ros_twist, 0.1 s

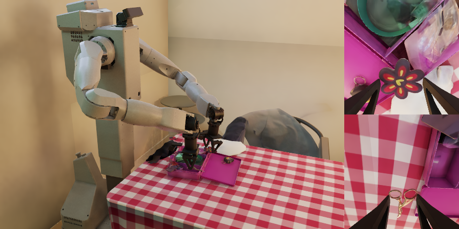R 558 -295 119, 4 -1 -100, -7 100 -1, 42. L 582 11 72, -12 1 -99, -74 67 9, 68. Camera 937 -1669 893, -31 89 -34, 95 33 0

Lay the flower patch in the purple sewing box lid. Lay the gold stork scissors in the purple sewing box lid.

right_twist: {linear: {x: 0.225, y: -0.018, z: -0.026}, angular: {x: -0.02, y: 0.01, z: -0.49}}
right_gripper: {position: 0.032}
left_twist: {linear: {x: 0.070, y: -0.101, z: -0.102}, angular: {x: 0.00, y: 0.05, z: 0.03}}
left_gripper: {position: 0.058}
